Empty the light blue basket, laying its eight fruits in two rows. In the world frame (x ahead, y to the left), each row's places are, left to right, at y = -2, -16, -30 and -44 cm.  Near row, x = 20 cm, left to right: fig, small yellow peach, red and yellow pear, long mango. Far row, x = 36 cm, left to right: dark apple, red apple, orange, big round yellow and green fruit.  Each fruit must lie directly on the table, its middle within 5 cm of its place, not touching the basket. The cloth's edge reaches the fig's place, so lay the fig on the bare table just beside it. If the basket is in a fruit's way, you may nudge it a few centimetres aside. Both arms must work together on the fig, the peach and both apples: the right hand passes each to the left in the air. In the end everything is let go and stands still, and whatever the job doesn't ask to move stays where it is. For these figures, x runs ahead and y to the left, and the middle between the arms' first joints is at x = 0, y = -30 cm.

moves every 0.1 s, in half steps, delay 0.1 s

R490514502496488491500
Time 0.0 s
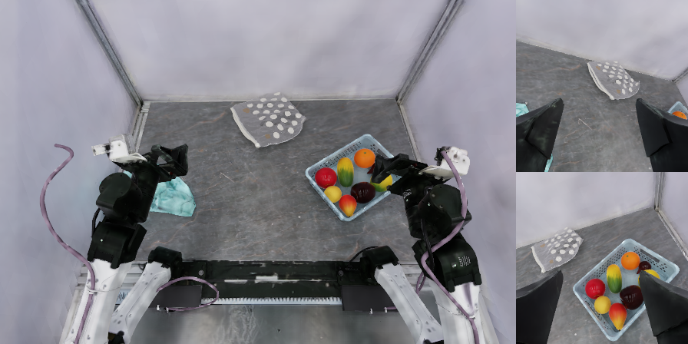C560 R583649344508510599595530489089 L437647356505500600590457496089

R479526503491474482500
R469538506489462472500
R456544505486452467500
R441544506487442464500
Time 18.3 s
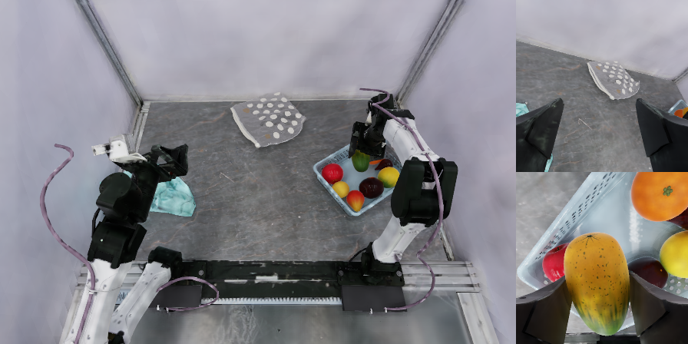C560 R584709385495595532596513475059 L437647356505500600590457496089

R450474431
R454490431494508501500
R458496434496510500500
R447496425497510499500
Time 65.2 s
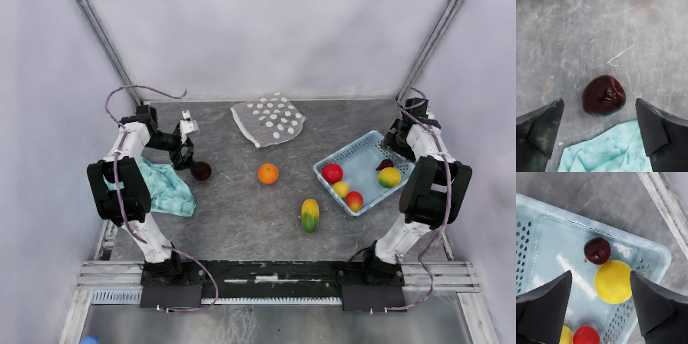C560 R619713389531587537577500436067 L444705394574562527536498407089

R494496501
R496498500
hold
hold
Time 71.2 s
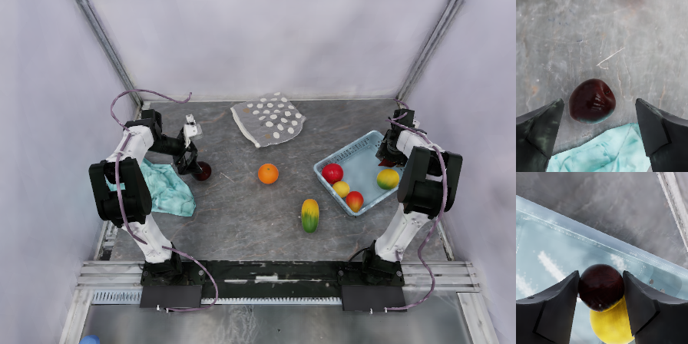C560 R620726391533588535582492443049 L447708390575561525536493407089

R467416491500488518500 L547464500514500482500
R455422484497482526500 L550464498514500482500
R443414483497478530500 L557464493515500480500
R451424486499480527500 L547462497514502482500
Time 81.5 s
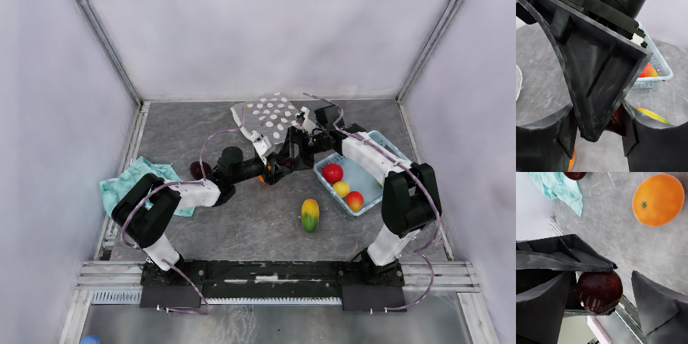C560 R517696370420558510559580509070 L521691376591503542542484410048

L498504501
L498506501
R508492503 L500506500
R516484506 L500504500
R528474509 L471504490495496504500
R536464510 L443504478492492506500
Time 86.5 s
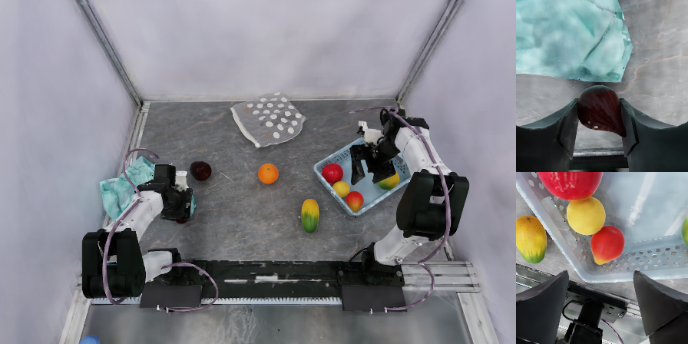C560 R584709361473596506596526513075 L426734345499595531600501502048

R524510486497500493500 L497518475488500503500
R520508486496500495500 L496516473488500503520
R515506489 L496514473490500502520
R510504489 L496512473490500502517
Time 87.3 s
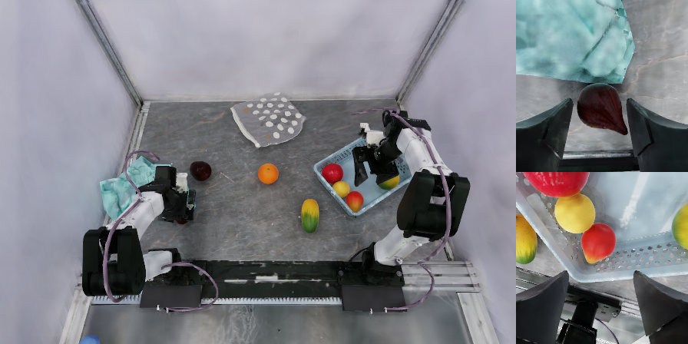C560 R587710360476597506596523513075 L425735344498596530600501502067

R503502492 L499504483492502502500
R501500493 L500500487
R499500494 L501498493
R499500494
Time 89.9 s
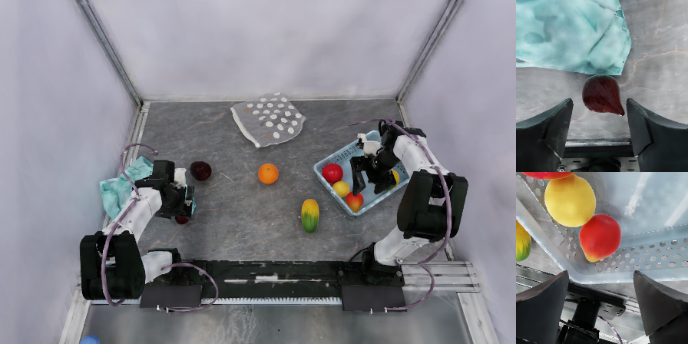C560 R586717354475597499596525512075 L425727346497595530600502502067

R488550521514504498500 L500442462487500500500
R490540527514502498500 L502454462487500500500
R491536528514502498500 L500462462487500500500
R490540520513502498500 L502460471489500501500
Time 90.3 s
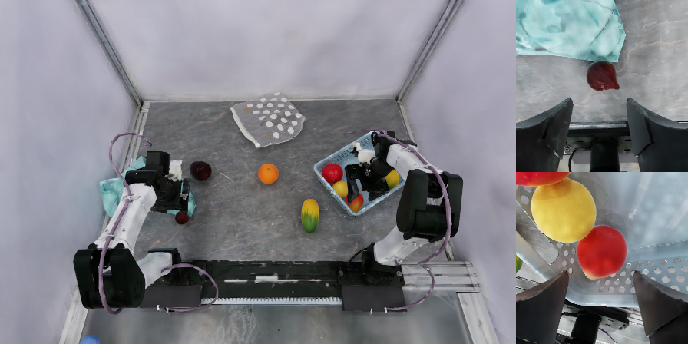C560 R584725353475597501596525511075 L425716345497595530600502502067

R489538514508502498500 L500462478494500501500
R490532516506502499500 L500468478494500501500
R491528518506500499500 L500476478493498499500
R492528515 L500478478493498499500
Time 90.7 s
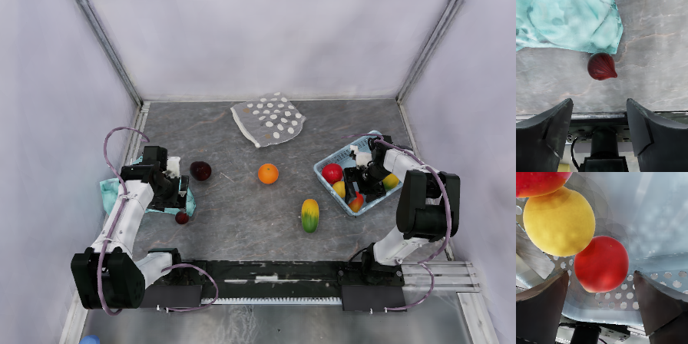C560 R583730353476597503596524512075 L425711344497596529600502501067

R491530509 L502480481494498501500
R493528508 L500480482
R493528508 L500480482
R493522508 L500486482
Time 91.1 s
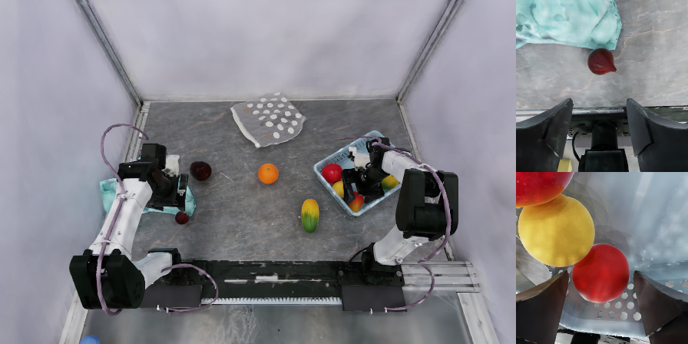C560 R582732353476597504596524512075 L425708344497596528600503501067

R493518508 L499494483
R494514505 L499498485
R494512505 L499500485
R494512505 L500500487
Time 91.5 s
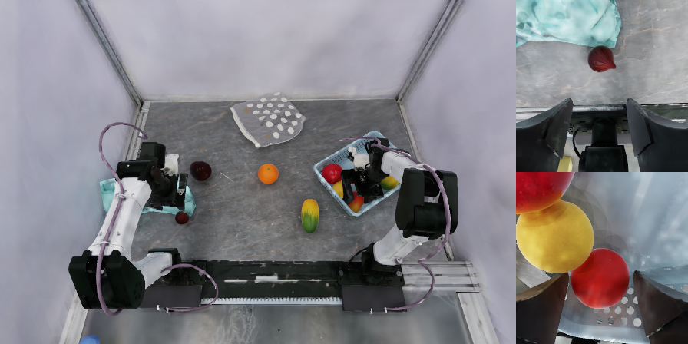C560 R582733353476597505596524512075 L425706343497596528600503501067

R494512505 L500500487
R495512504 L499500489
R496508502 L500498491
L500498496
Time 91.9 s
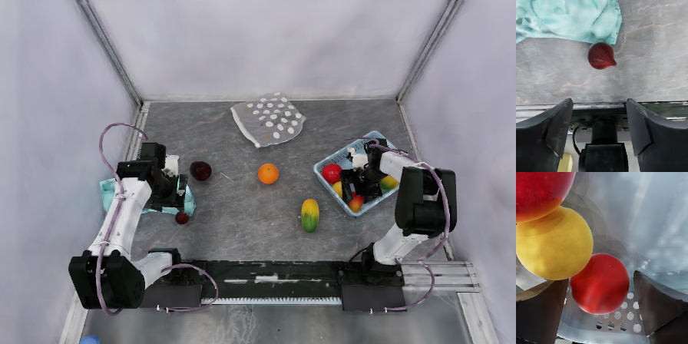C560 R582735354476597505596523512075 L425707342497596526600503501067

hold
hold
hold
hold
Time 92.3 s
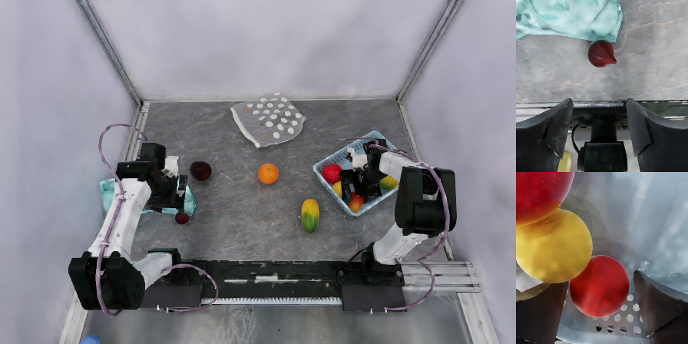C560 R582735354476597505597523512075 L425706342497597526600503502067

R500498500500500500494
R500498500500500500494
R500498500500500500488
R500498500500500500488
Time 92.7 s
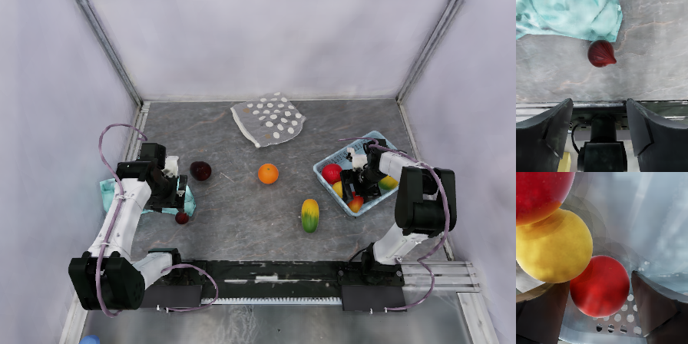C560 R582735354476597505597523512069 L425706342497597526600503502067

R500498500500500500488
R500498500500500500488
R500498500500500500488
R500498500500500500488
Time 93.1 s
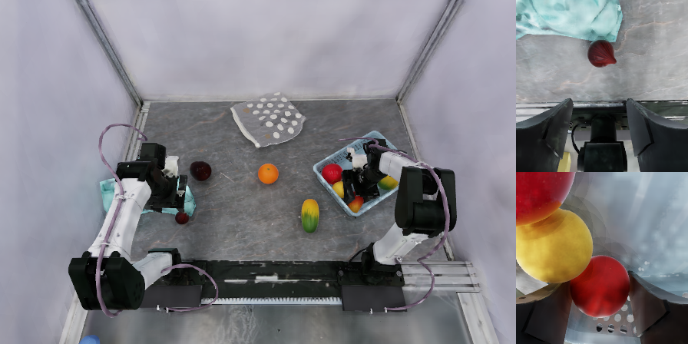C560 R582735354476597505597523512059 L425706342497597526600503502067

R500498500500500500488
R500498500500500500504
hold
R503468507
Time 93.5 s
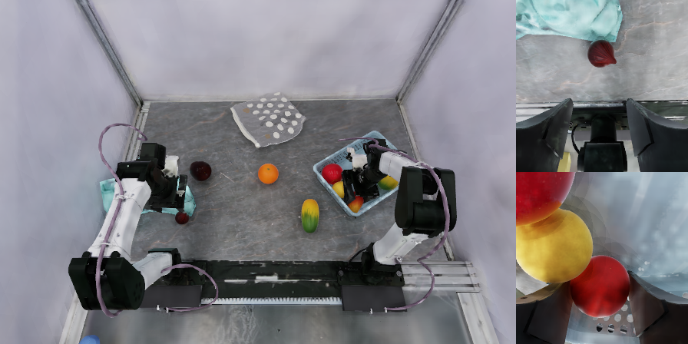C560 R582735354476597505597523512057 L425706342497597526600503502067

R508436516
R512392530504500500500
R517358541511500499500
R499344531517500499500
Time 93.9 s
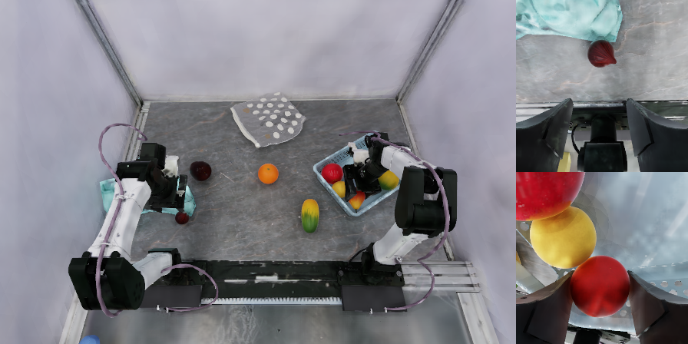C560 R582728357476597505597523512057 L425706342497597526600503502067

R481342516518500500500
R450386493516500501500
R425426478512500501500
R409460472512500501500
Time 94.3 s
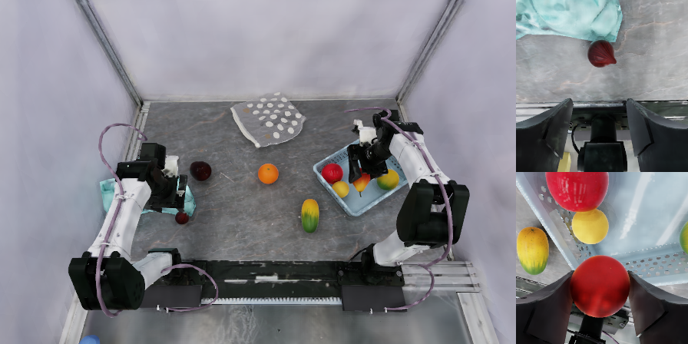C560 R579707362476596516596521515057 L425706342497597526600503502067

R437480479507504501500
R443492483511508499500
R440496491514512498500
R425496491519510498500
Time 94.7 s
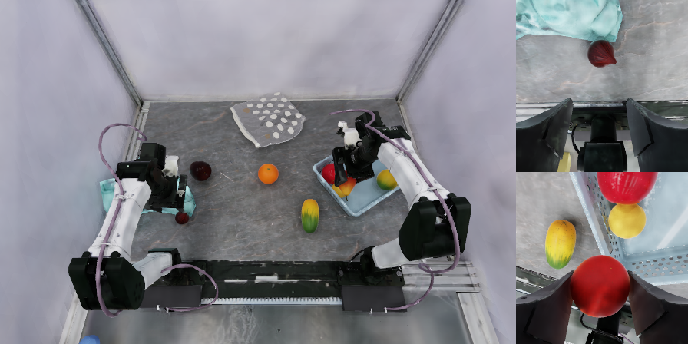C560 R567704357475595517596522518058 L425706342497597526600503502067

R434492500520508500500
R438490509525510501500
R437492512525512501500
R424494507527512501500
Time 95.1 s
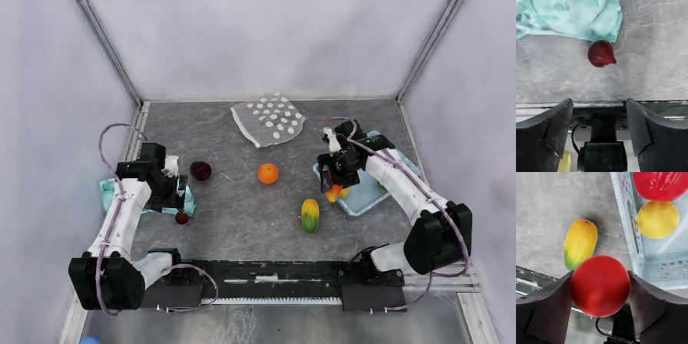C560 R555705353476595521596520520058 L425706342497597526600503502067

R432490510525510501500
R433488514526512503500
R433488516526514503500
R421488511528512502500
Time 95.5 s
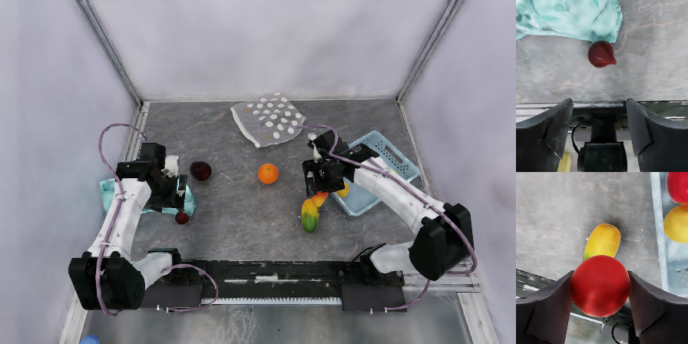C560 R544705350477594526596518522058 L425706342497596526600503502067

R433490512526510503500
R432492515526512503500
R429496518526514503500
R416500515528514502500
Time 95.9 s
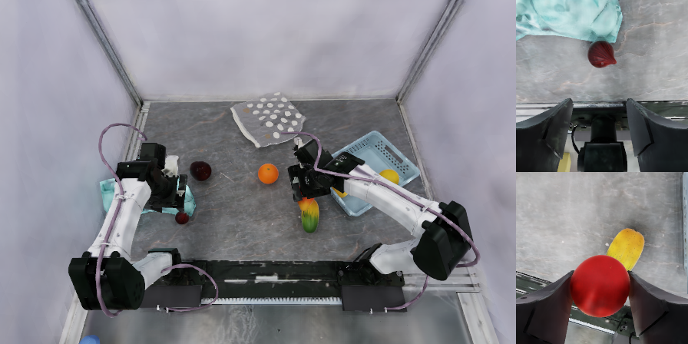C560 R533705347477591533596516524058 L425706342497596526600503502067

R428498516524512504500
R430504524525514506500
R429510532528514507500
R416522529530512508500
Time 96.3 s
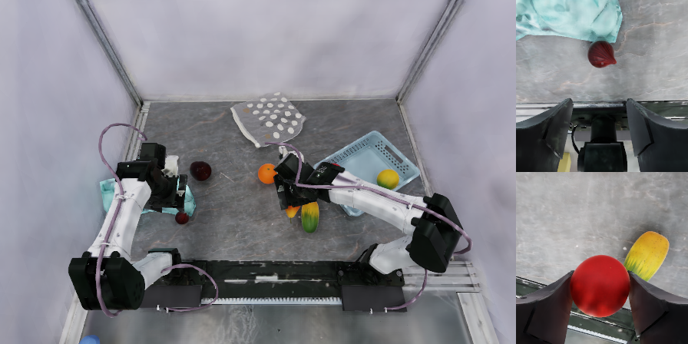C560 R523708344479590538596512524058 L425706342497596526600503502067

R428516525526510508500
R444530531527510510500
R458546538528512509500
R463556535528510507500
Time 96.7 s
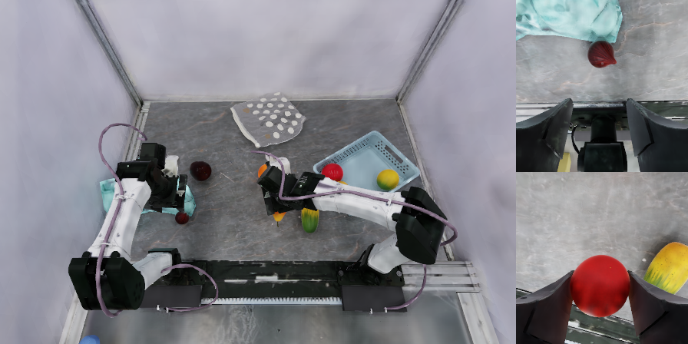C560 R514714343478587544596511525058 L425706342497596526600503502067

R464562532525508506500
R465548534524508509500
R470536539523508511500
R474520534521508512500
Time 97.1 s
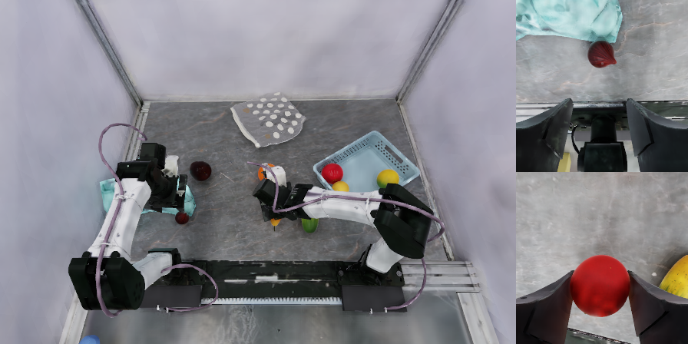C560 R512726343481585548597508525058 L425706342497596526600503502067

R477514531519506511500
R478510528516506510500
R480512527515506508500
R483514526513506505500
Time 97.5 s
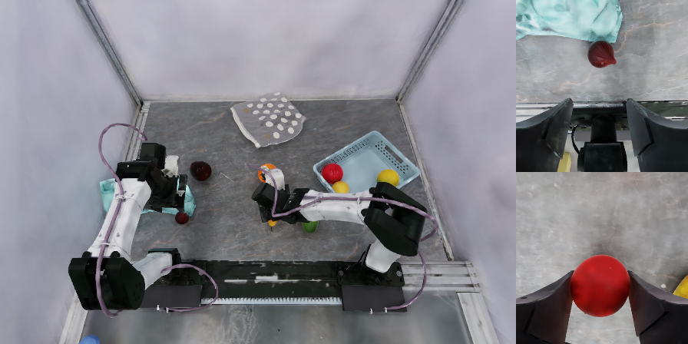C560 R510730345479583551596510524058 L425706342497596526600503502067

R487512524512506506500
R487510524512506506500
R489510523512506506500
R488510521512506506500
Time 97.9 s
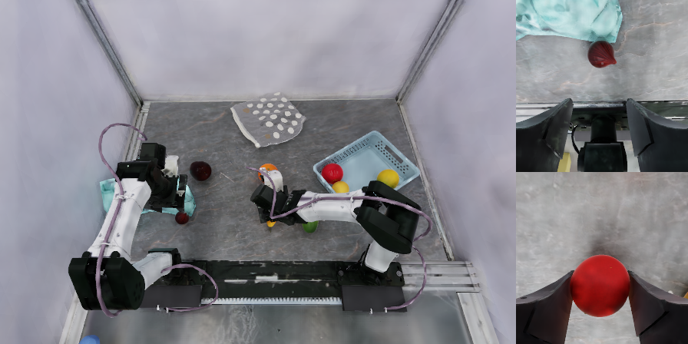C560 R509733345478583551596510524058 L425706342497596526600503502067

R492506519511506504524
R492500521511506504524
R492496521511504504520
R494494520511504504500
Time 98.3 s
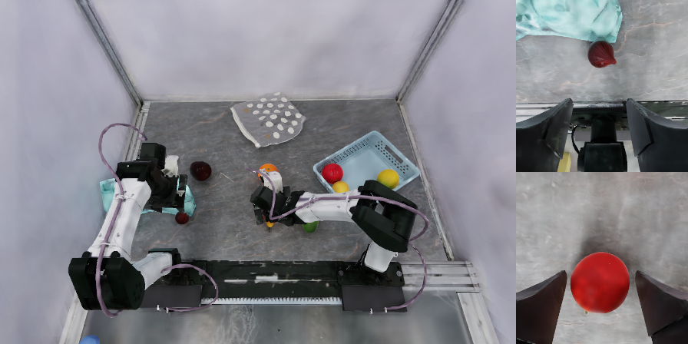C560 R508735345478583551597510524080 L425706342497596526600503502067

R494494520511504504500
R496496520511504504500
R497496517510504502500
R500498513507504501500
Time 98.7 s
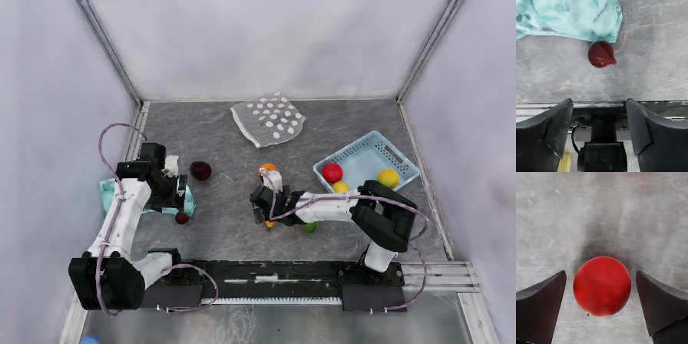C560 R507734346478581554597511524081 L425706342497596526600503502067

R500498509
R500498504
hold
hold
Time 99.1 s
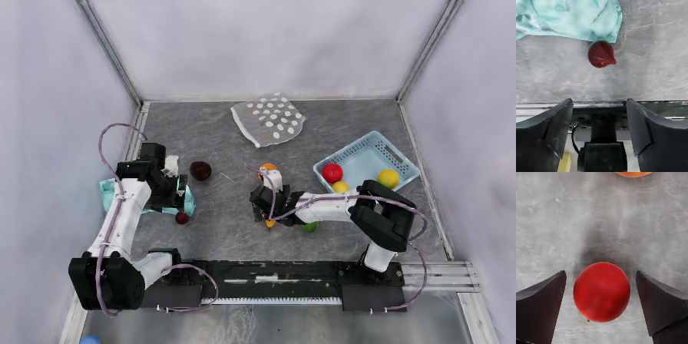C560 R507734348478580556597511523081 L425706342497596526600503502067

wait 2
R507468497
R514436496
R526390494497504504508
R530344499498508510508
R558340515497512517506
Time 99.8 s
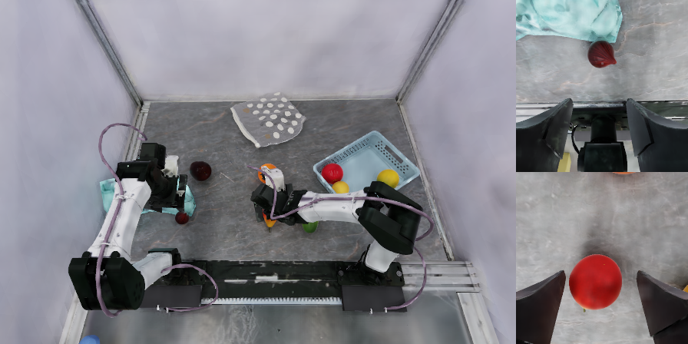C560 R509731347480581555597509522082 L425706342497596526600503502067

R592364527491518518500
R613428528485516511500
R609472524482510509500
R592500516484502508500
